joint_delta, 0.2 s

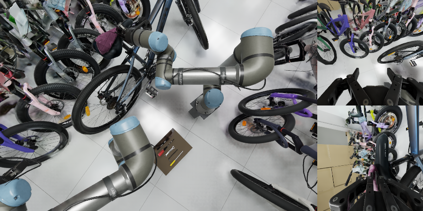R joints -43 -83 -109 -20 64 106, 586 -85 828, 84 22 -50, -48 -13 -86, 11. L joints -10 -70 -86 -107 64 78, 310 628 870, 47 0 -88, -1 -100 0, 88. Camera 31 91 1579, 15 -12 -98, -63 -78 0

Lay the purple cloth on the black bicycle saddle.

R489501493509509493489
